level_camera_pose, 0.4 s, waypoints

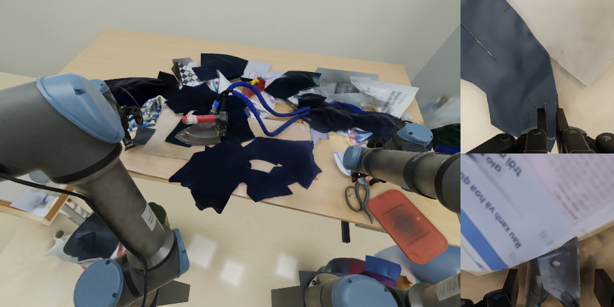R 541 793 389, 0 100 0, 98 0 -22, 63. L -441 766 557, 1 100 -1, 50 -1 -87, 9. Camera 806, 0 83 55, 100 0 0
R635698347500600500598500478063 L390692389501600499550499413009

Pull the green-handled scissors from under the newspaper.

R638698360500600500598500478064 L398664388500600499550499413000
